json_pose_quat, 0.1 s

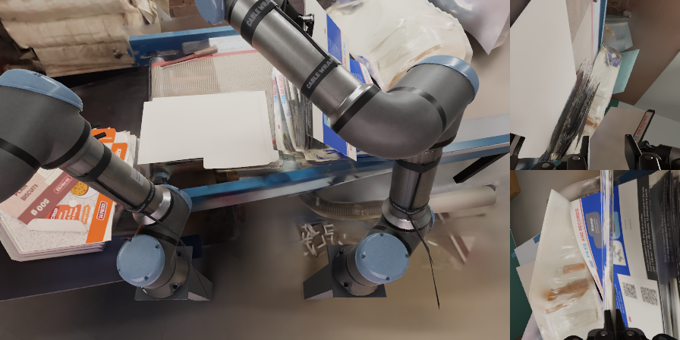R 572 -145 400, 8 -67 -74, 18 74 -65, 5. L 405 514 220, 57 -81 -15, 34 7 94, 35. Camera -130 19 941, 47 -1 -88, -1 -100 0
{"right": {"position": [0.572, -0.145, 0.400], "rotation": [0.070, 0.070, 0.929, -0.356], "gripper": 0.005}, "left": {"position": [0.405, 0.514, 0.220], "rotation": [0.646, 0.675, 0.343, 0.097], "gripper": 0.035}}

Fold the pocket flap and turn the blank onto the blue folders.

{"right": {"position": [0.622, -0.187, 0.301], "rotation": [0.019, -0.009, 0.872, -0.489], "gripper": 0.000}}
